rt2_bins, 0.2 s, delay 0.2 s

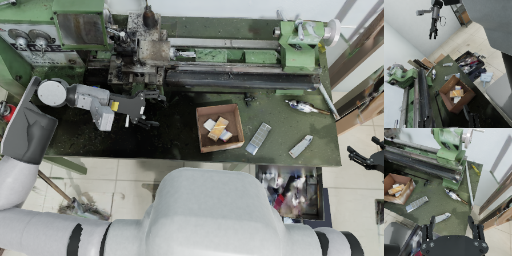R 261 -431 254, 76 30 -58, 38 -93 1, 70. L 336 146 275, 3 -88 -47, -78 27 -57, 70. Camera 61 39 971, 31 1 -95, 4 -100 0

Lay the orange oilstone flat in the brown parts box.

0 128 128 128 128 128 128 0 122 129 124 143 119 117 0
